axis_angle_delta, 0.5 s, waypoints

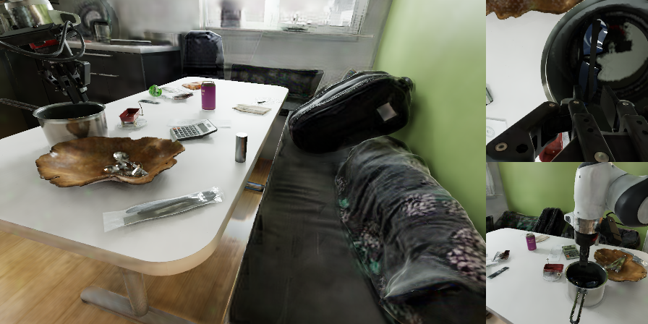R 499 282 136, 17 -16 -97, -63 74 -23, 25. Camera 260 -494 331, 70 53 -49, 63 -78 6

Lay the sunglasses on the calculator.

position: -0.3 -1.4 -8.2; rotation: -0.67 0.65 0.36 3.0; gripper: 2.5
